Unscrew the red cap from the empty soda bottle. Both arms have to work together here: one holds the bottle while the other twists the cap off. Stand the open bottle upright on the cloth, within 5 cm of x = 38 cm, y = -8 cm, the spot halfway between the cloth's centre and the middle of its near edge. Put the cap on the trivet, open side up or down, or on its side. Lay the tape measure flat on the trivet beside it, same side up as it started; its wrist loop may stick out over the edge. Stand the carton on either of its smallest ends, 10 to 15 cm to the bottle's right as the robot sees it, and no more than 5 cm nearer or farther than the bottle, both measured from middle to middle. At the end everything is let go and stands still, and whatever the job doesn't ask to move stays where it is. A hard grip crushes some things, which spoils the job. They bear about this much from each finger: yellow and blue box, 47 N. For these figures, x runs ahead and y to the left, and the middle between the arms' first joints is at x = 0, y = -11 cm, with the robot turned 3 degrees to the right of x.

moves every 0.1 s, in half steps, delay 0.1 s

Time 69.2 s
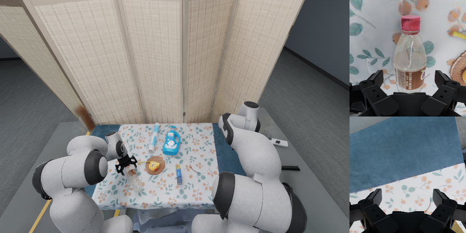C545 R591705389500600500465500406085e551610281 L414762371521593469582500557085e412619307

L510544488
L508532491
L505520496
L502506501500500500460
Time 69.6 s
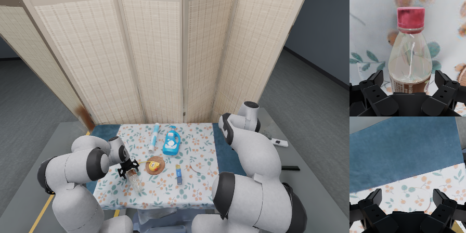C545 R591705389500600500465500406085e551610281 L415770369521593469582500557085e411621311

L502502501500500500460
L502502501500500500460
L500500500500500500460
L500500500500498500460
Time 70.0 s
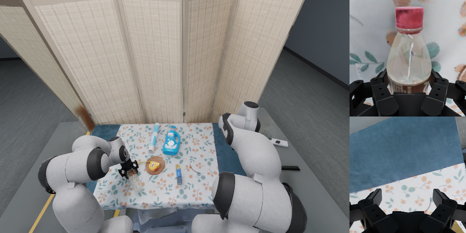C545 R591705389500600500465500406085e551610281 L416771369521593469582500557061e411622311

L500500500500498500460
L500500500500500500460
L500502500500500500460
L500484500503502499490
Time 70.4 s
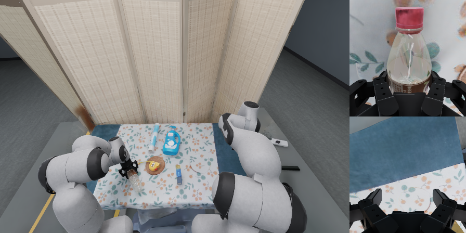C545 R591705389500600500465500406085e551610281 L416771369521593469582500557057e411621310

L500466500505504496490
L504432498512512493490
L510412495517518489490
L520412494526524486490
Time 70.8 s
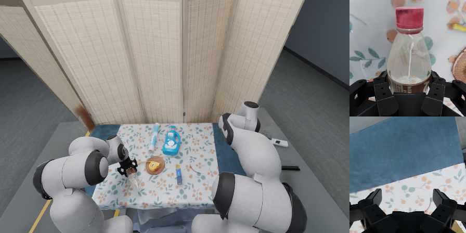C545 R591705389500600500465500406085e551610281 L416762369522594474586494551057e413618304

L529422493530528484490
L537438491535532480490
L546444492540538479490
L550452492544540476490
